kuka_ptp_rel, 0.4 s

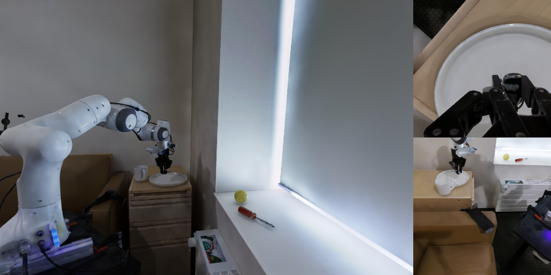R joints 12 63 10 -57 -10 120 16, 746 246 125, 1 2 -100, -8 100 2, 30. Camera -214 -837 553, 79 60 -13, 61 -80 2

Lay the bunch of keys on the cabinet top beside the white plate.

PTP_REL {A1 1.79, A2 -11.93, A3 0.70, A4 -22.32, A5 -0.13, A6 9.91, A7 5.35}
GRIP(0.0)
